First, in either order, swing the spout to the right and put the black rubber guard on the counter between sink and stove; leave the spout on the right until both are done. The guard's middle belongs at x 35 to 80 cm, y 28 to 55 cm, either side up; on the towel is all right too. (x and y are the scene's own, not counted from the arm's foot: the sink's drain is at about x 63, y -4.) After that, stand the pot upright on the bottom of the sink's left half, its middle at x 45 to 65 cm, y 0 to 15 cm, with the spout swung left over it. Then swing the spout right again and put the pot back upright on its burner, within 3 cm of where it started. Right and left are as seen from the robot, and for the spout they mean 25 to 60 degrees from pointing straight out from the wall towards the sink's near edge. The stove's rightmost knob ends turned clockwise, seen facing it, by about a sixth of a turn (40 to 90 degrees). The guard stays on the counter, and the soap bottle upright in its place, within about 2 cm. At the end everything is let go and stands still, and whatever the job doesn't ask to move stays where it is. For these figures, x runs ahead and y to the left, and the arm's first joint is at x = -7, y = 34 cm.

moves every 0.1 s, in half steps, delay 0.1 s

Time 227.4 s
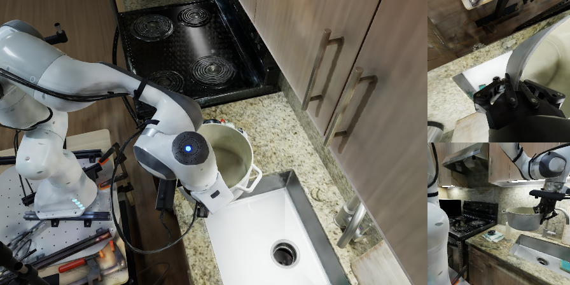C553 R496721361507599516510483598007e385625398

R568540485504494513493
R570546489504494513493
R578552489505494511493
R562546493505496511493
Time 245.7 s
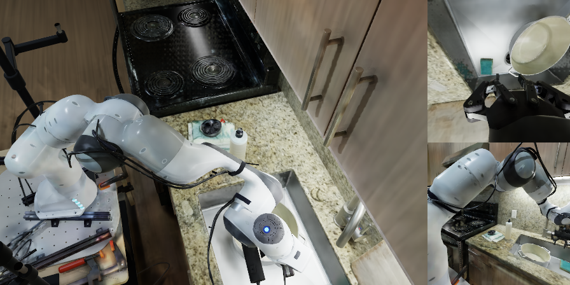C553 R557772338528595511483494598055e440665381

R468560527509512530500
R481540521507508521500
R485534519505506520500
R487530518504506518500
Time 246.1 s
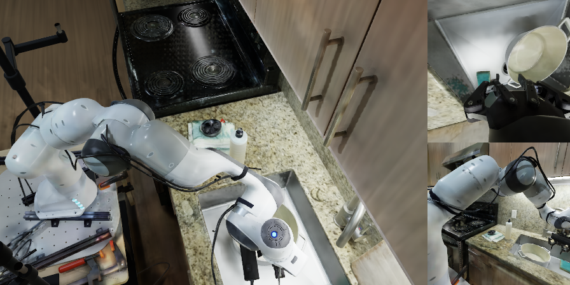C553 R550782341515598514492488599055e443669381

R485528519505504517500
R490522518505504514500
R491518517504502513500
R493512513503502511500
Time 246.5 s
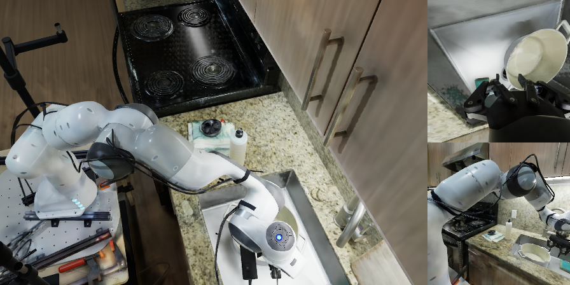C553 R548788343507599515497485599055e445674381

R494510514503502511500
R494508514504502510500
R494508514504500510500
R494510514504500510500
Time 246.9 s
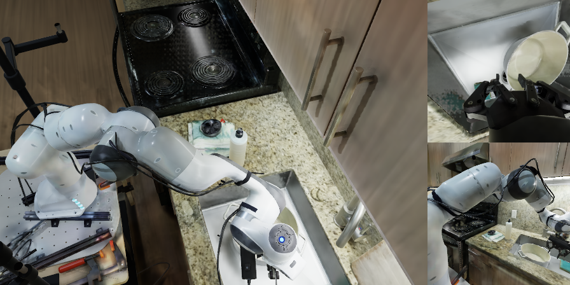C553 R546791343504599516499484599055e445676381

R495506513503500509500
R500500511501500507500
R500496511
R503492511
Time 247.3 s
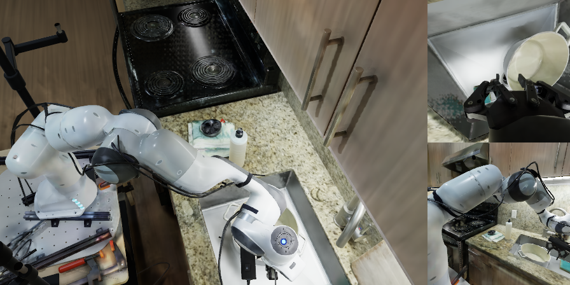C553 R545793344501599517501483599055e446678381

R501490510
R500490511
R501492510
R500496506
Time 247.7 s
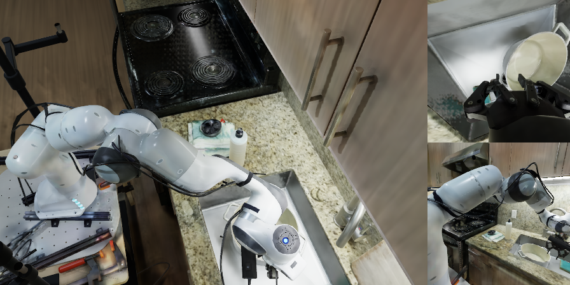C553 R545792344500598517501483598055e446678381

hold
hold
hold
hold
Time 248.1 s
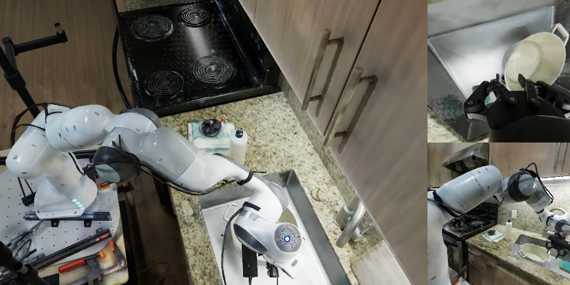C553 R545792345499598517500483598055e447678382

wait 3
R501526504
R501554510
R502580514
R507596519
R512578516
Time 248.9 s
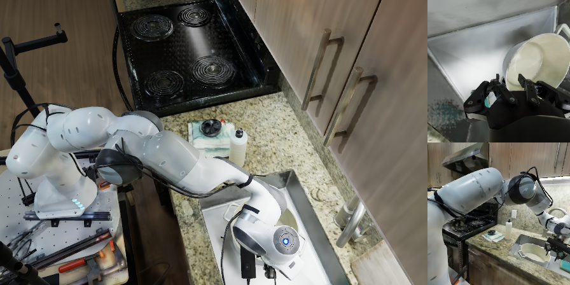C553 R544799346497598518501482598055e448681382

R515576516500500494500
R517574515500500494500
R517568515502500493500
R518566513502502493500
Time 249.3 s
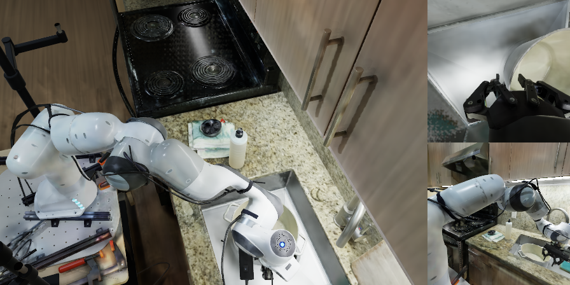C553 R543811348496598517500483599055e450688382

R518544510502502493500
R517524506502502493500
R518506505502502493460
R517498503502502493460
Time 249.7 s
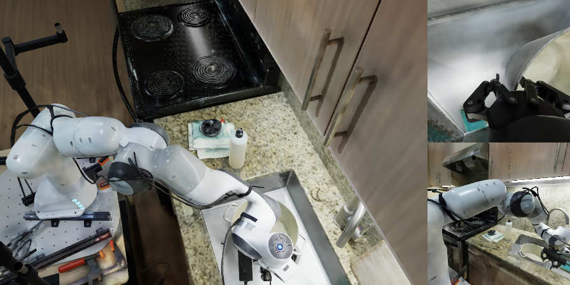C553 R543818349496598517500483599054e451693381

R517496503502502493460
R513498505502502493460
R510500504502502496467
R504502504503502497476
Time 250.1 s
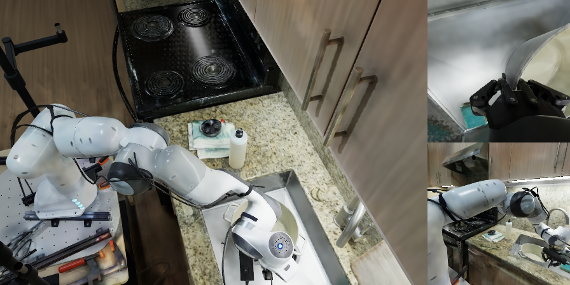C553 R545818349498599517500483599019e451694381

R500502503501502499486
R500502506501500499492
R498500504503500500493
R498500504503500500493
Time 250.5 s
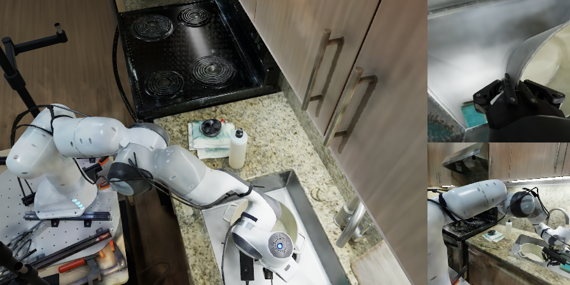C553 R546818349499599517500483599008e451694381

R498500504
R498500504
R497500503
R497500503
R497480503
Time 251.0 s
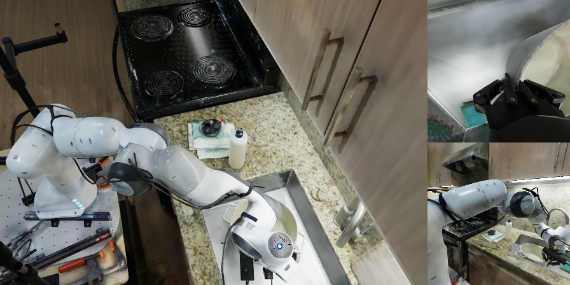C553 R546818349500599517501483599007e451694381

R497460503
R496436501
R496410501
R496392501
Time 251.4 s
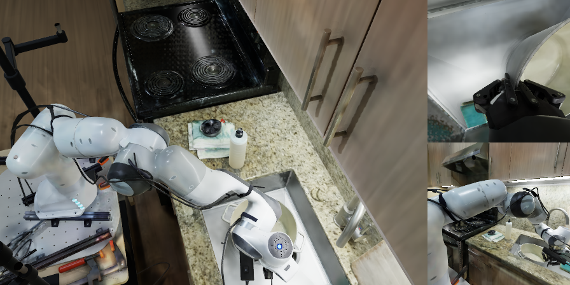C553 R546818349500599517501483599007e451693381

R497374503
R497384503
R494400503
R489420503
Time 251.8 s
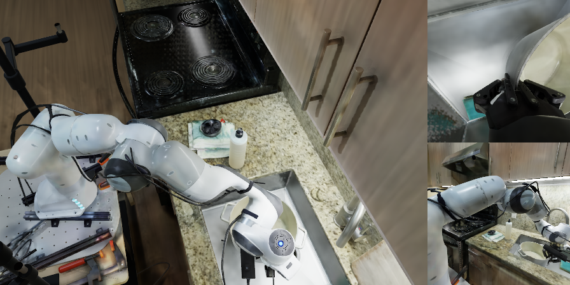C553 R547811349501598517500483598007e450689382

R487434501
R489440503
R494442500
R502446496
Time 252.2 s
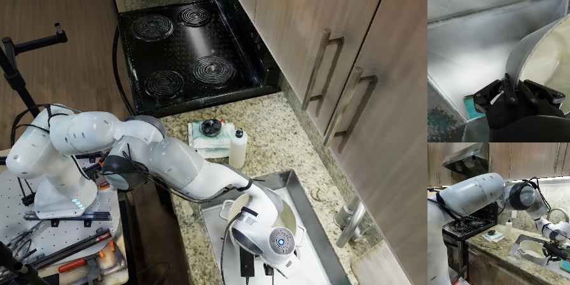C553 R545807350499598518500482598007e449686382

R504460496
R504478496
R503496497
R501508499
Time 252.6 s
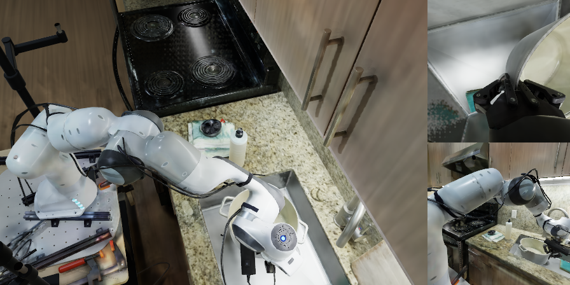C553 R545800350499598518500482598007e448681382

R501514499
R504510499
R509508497
R511506497
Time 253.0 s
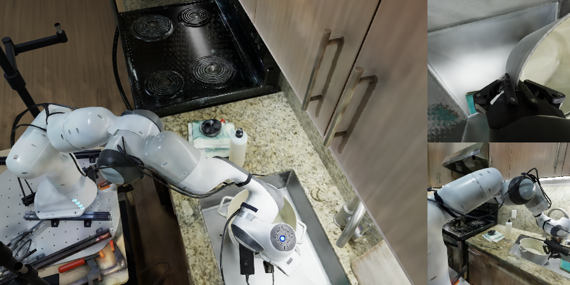C553 R544801350498598519500481598007e448681382

R511504497
R511504497
R510504496
R510504496
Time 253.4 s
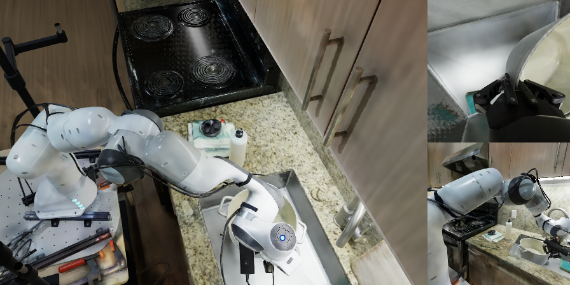C553 R544801350499598518500482598007e448681382

R507502496
R507502496
R504500499
hold
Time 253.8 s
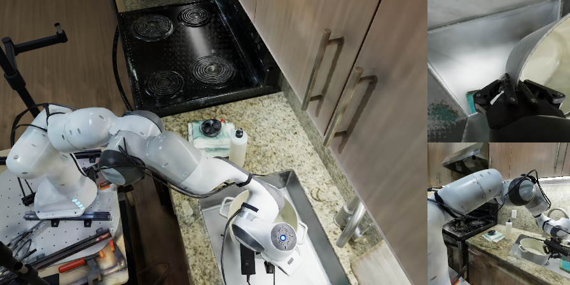C553 R545802350499598518500482598007e448682382

hold
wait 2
R499468501
R497436500
R496390501
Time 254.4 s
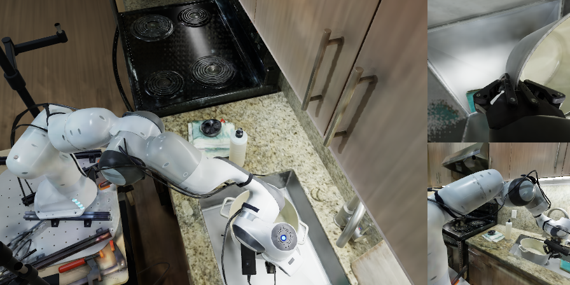C553 R546801349500599517500483599007e448681382

R489350503
R481324507
R477314508
R467318512
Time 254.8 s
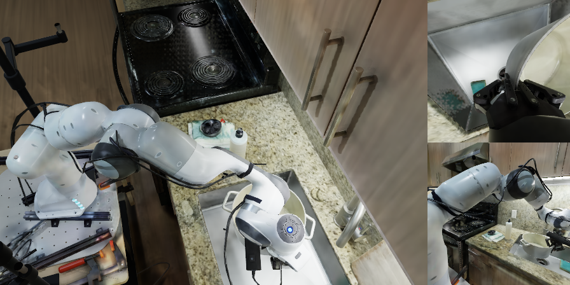C553 R548783348501599517500483599007e445674383

R459328514
R437342521
R420352526503502503493
R390370535503504503493
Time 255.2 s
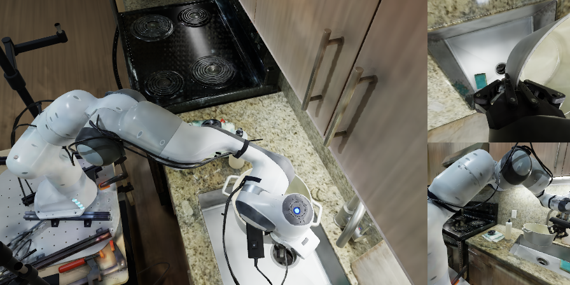C553 R547757348501599517500483599007e439661385

R366382545503506503493
R384422541501506504493
R383444542503504503493
R386462542501504501493
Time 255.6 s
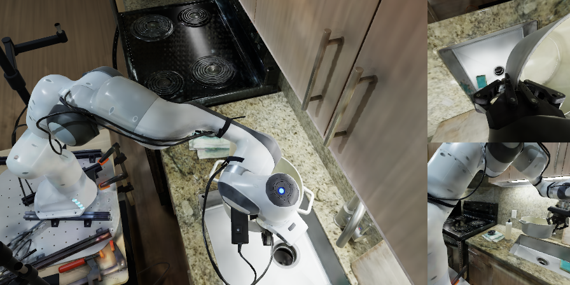C553 R535741351501599517503483599007e428647389

R384470541501506501493
R406476534
R406472534
R404470536499504496493
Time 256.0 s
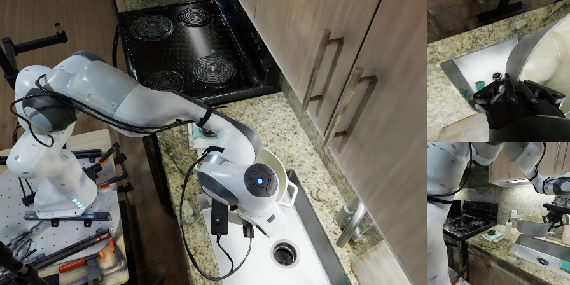C553 R522737355499598518505482598007e418638392

R396466538499506496493
R410470533499504496493
R407470539499504496493
R406470543499504496493
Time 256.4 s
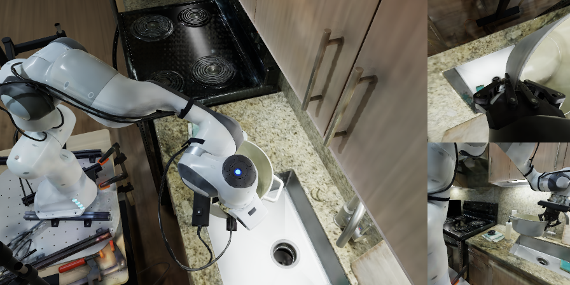C553 R511734358498598518507482598007e407632395

R400470548500506494493
R415476542499504493493
R415476547499504493493
R415476553499504493493
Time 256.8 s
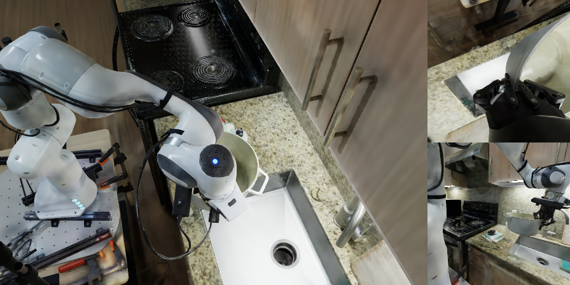C553 R500731363499598518510482598007e396628398

R409476561499504493493
R425480555499504493493
R425480560499504493493
R428482566499504493493
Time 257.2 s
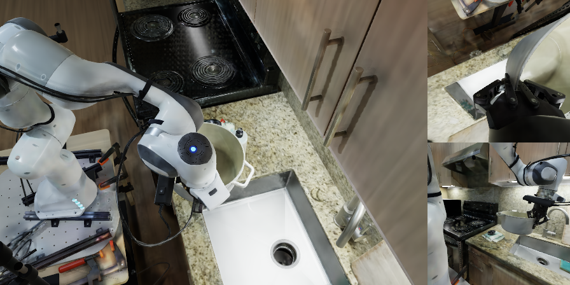C553 R491729368499598518512482598007e386625401

R423484573499504493493
R438486562497502491493
R439486566497502491493
R439488569497504491493
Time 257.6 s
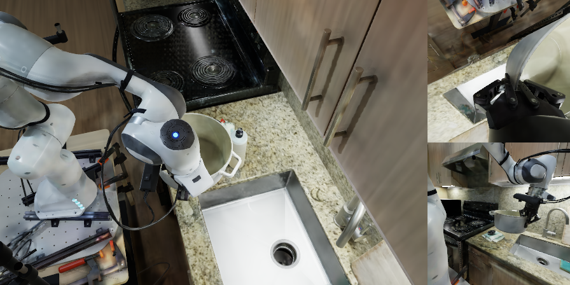C553 R480727378499598518514482597007e373624405

R436490578497504491493
R449490565497502491493
R449492571497502491493
R450492575499502490493
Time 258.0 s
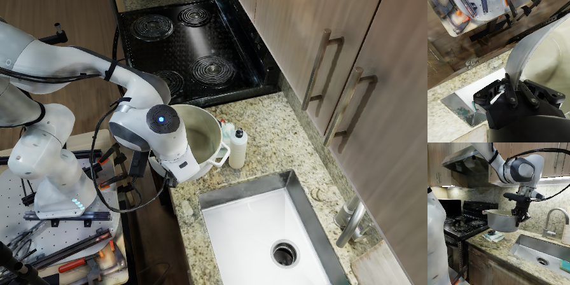C553 R473727386498598518515482597007e364625408

R448494582499504490493
R459494570500504492493
R461494575502504490493
R461496581503504489493
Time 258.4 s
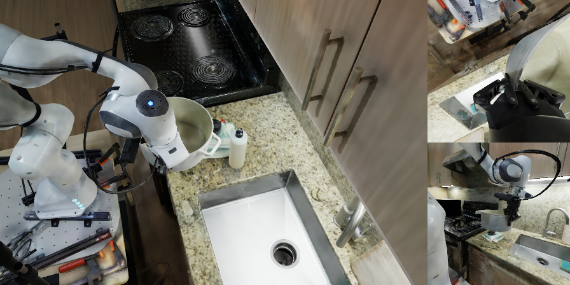C553 R465727397498599516517485597007e353627410

R461496592504504490493
R468496577504502490493
R471496580504502490493
R471496583504504490493
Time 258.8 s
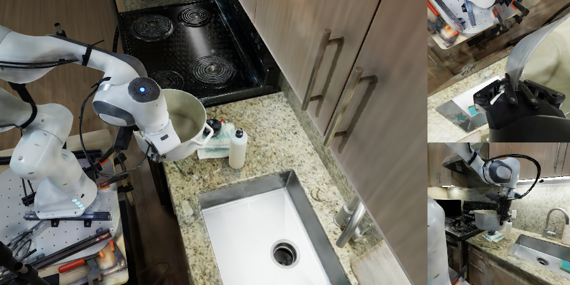C553 R459728408498599515517485597007e345630412

R469498593504504490493
R477496577504504490493
R475498579506504489493
R475498581506504489493
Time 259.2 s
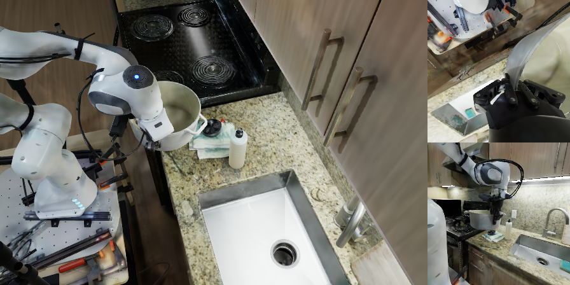C553 R454730419498599515518486597007e339632412

R475498590506504489493
R483496575506504489493
R482496577506504489493
R484498579506506489493
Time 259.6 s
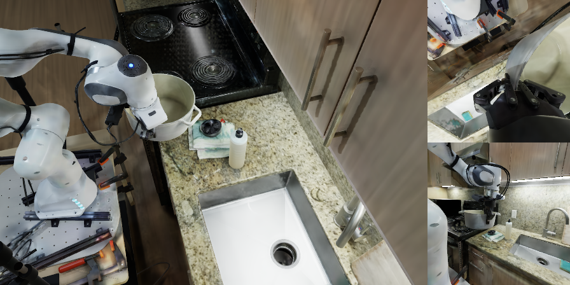C553 R450731429498599514519486597007e334635412

R482500589506506489493
R490498573506504489493
R487496576506504489493
R487496579509506489493
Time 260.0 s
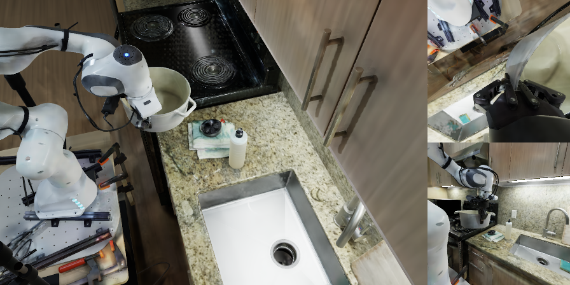C553 R445732440498599514520487597007e331637410

R485498589509506489493
R492496573507506487493
R491496575507504487493
R492496579509506489493
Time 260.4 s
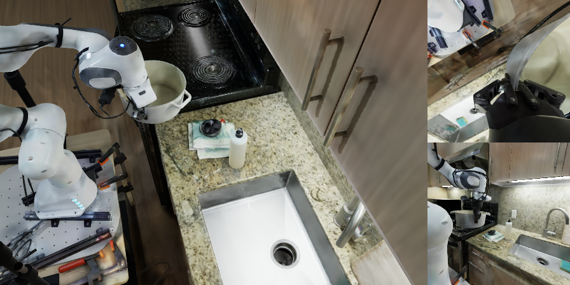C553 R439734453499599513521487597007e329638408

R489496587509506489493
R495494573509506489493
R495494579507506490493
R496494586509506492493
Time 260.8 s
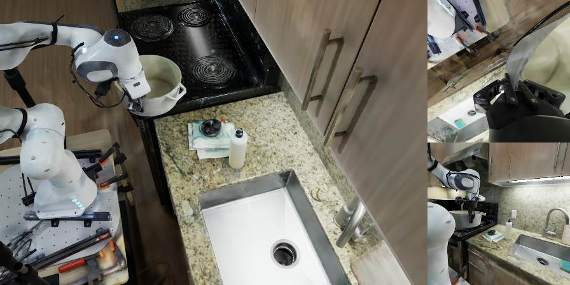C553 R435735462500599513522487597007e328638407

R496494598510506490493
R502490586510504490493e514490509
R500488591510504493493e518488513
R502488595510506493493
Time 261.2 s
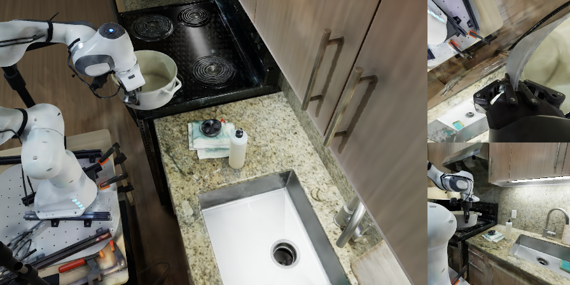C553 R429738473501599512523488596007e329638407

R500490605510506493493
R506488591512506492493
R503488593510506493493
R502488598511506495493
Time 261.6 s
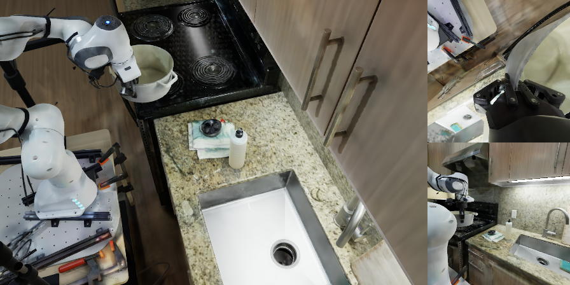C553 R425739484501599512524488596007e331637410

R503488593513506493493
R505490595513504493493
R505492592513506493493
R514490573510506493493
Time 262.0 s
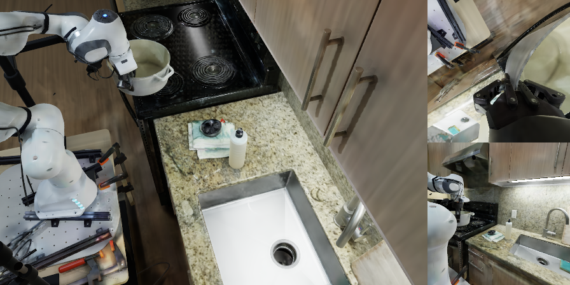C553 R420740494501599512525488596007e334635412

R517496567510506493493
R524500560512506492493
R528504556512506492493
R531500547512504492493
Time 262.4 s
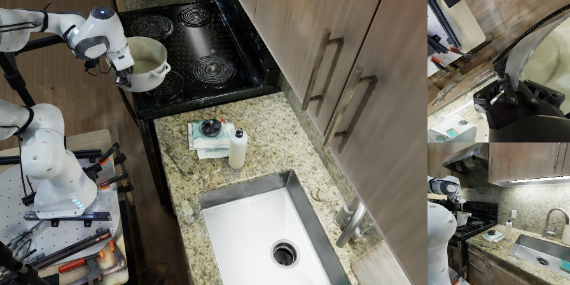C553 R417742501501599512526488596007e337633414

R534500539510504493493
R536500532512504492493
R539500529512504492493
R539500526512504492493
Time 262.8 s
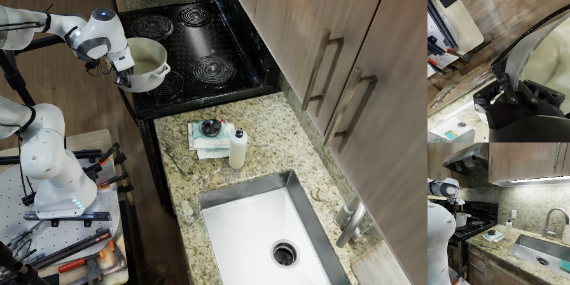C553 R416746504501599512526488596007e340632417

R538500525512504492493
R538502522512504492493
R536500521512504492493
R535496519510504490493
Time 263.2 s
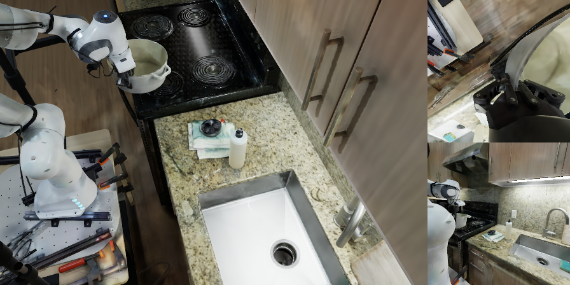C553 R416748504500599512526488596007e343631418

R536492518510504490493
R538488517510504490493
R538486517512504489493
R538484517512504489493
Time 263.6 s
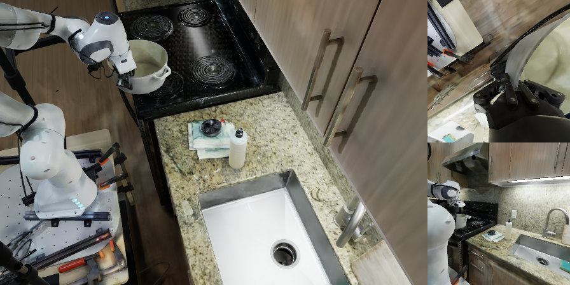C553 R416750505500599512526488596007e344631419

R536484515510504488493
R532486511507502490493
R522492506504502493493
R513494502
